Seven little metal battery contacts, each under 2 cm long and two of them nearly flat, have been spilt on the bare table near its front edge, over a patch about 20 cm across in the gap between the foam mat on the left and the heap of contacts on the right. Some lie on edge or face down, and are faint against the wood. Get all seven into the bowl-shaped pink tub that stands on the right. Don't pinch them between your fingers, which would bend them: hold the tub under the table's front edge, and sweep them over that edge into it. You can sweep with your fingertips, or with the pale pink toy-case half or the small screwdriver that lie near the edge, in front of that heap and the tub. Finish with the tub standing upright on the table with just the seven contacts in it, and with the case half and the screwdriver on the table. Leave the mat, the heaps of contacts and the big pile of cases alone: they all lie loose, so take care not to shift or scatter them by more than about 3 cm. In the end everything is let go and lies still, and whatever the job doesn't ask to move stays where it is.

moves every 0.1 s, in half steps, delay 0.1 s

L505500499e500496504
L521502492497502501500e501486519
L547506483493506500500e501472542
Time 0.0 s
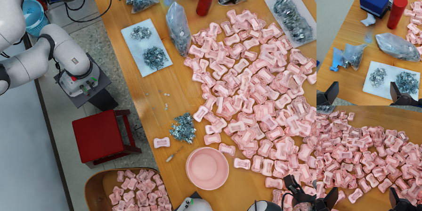C580 R632735221538586534564503423089e505696136 L462741423536589528562499422090e356695318

L580512470490510501500e505452570
L614516455485514503500e516432600
L646522437481516505500e533414626
L671528417477518507500e558400643
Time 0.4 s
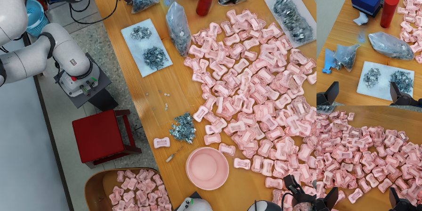C580 R632735221538586534564503423089e505696136 L471743418537590523558497419090e356691325

L690538393475520511500e589394654
L701550365474522513500e620396651
L703564334477522516500e652402640
L699580301479522520500e681414619
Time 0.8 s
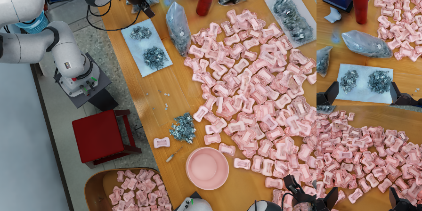C580 R632735221538586534564503423089e505696136 L496750401535593509549490413090e364679345

L644560352485516517500e645442577
L633570332487516518500e661454554
L620584302489516519500e672466531
L613606246491520520500e689478509
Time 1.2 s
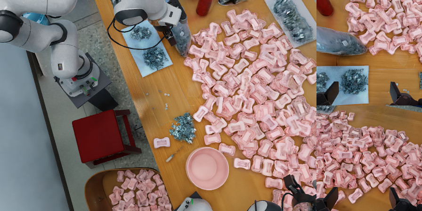C580 R632735221538586534564503423089e505696136 L518762374527596499540488409090e385670358

L585584299493514517500e650488497
L569600283494514518500e661498471
L547614268498514520500e660512445
L522634233501518519500e660524420
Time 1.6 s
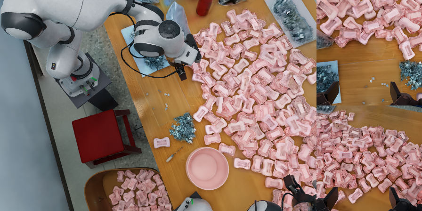C580 R632735221538586534564503423089e505696136 L527775343518598494532488406090e404668359

L514604293501512514500e623524433
L494614288501512514500e616534417
L475618298504512514500e600544403
L450628283505514512500e586552384
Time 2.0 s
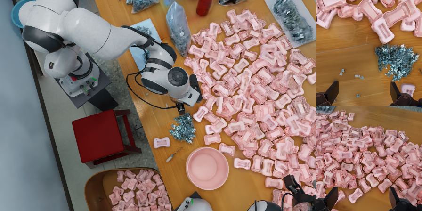C580 R632735221538586534564503423089e505696136 L526795305508600494523493403090e424671347

L458598330504510509500e562542402
L452600345505510507500e551548400
L454592373506508506500e539548409
L451584386506506506500e529546415
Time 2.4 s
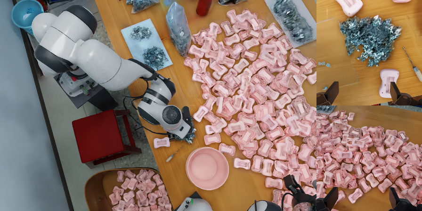C580 R632735221538586534564503423089e505696136 L516812278502600497515497401090e433677333

L454574401505504503500e519542423
L468552428e513532443
L491528460e508520466
L507508483
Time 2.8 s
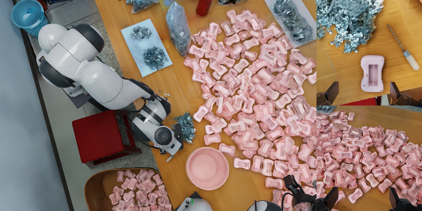C580 R632735221538586534564503423089e505696136 L506824264500600500511500401090e436682323

L515496495
L515494497
L510494494
L506496494
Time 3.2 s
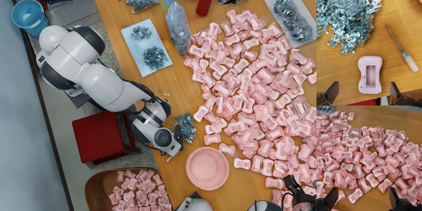C580 R632735221538586534564503423089e505696136 L507824263500600500512500401090e437683322

L501498494
L498500496
hold
hold
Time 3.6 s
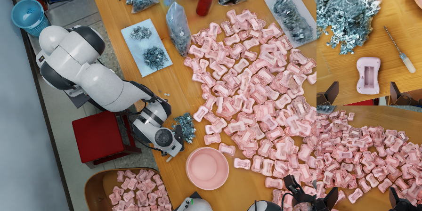C580 R632735221538586534564503423089e505696136 L508823263501600500513499401090e436683322

hold
hold
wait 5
R487510506499502502462 L497504505501502503460
R475518511498502503462 L496508511501502503460
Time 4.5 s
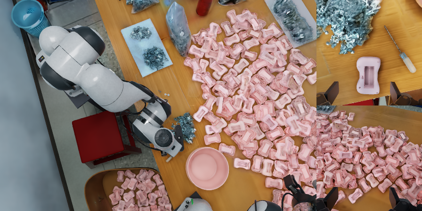C580 R632735221538586534564503423088e505696136 L508824263500600500513500401089e436683322

R448536521497506510464 L495510513502504501460
R426548531495510513481 L494512515500504500460
R400562541494512518500 L495512513500504500474
R382570544494514518500 L495512513498504499483
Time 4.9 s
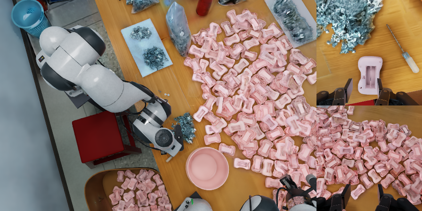C580 R627741224534589530562503422051e504696137 L507825263500600501513501401039e437684321

R370576544496516519500 L496512511
R366578542496516519500 L497512510
R365580541496516519500 L498512508
R366580540496516519500 L499512506
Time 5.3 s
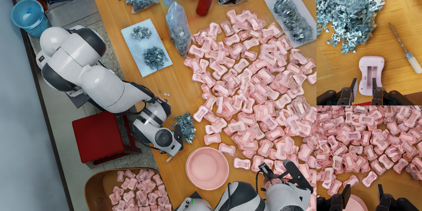C580 R610753232526594524557505418051e503698135 L507827264499600501513501401030e437684321

R368580539496518519500 L499512506
R371580538496518519500 L499512506
R373580539494518518500 L499512506
R375580540493516519500 L499512506
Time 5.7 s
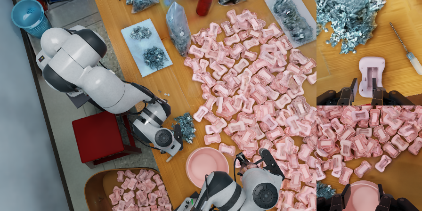C580 R591766239518597518550507414051e505699132 L507828264499600501513501401030e438685320

R375582543492516521500 L499514506
R375586547490516524500e529454526 L500516504497506498500
R381590549490516524500e534436545 L500518504497506498500
R389592551490518524500 L498518503496506500500
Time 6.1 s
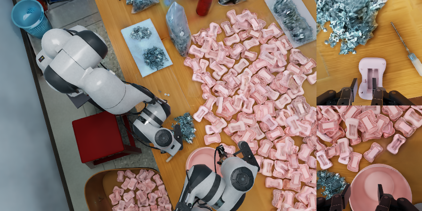C580 R572778245510599513543508410051e508697131 L507830264500600501513501401030e438686320

R408588546492516521500 L498520503496506500500
R422582542492514521500 L498520503496506500500
R440566535494510518500 L499514502497506498500
R455552529495510516500 L499508502
